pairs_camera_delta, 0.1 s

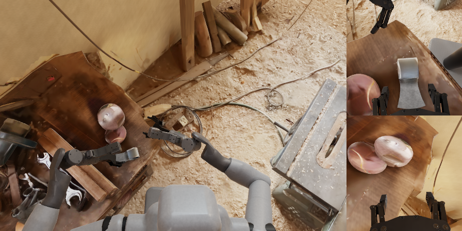R -124 48 1160, -79 -30 53, 30 -95 -10, 71. L -243 180 1117, 58 6 82, 32 90 -29, 72. Camera 1215, 1 -36 -93

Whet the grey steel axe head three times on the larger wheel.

R: position x=+0 y=+0 z=+0 grip=+1 | L: position x=+19 y=+5 z=+25 rotation rx=-0.4 ry=+0.3 rz=+0.3
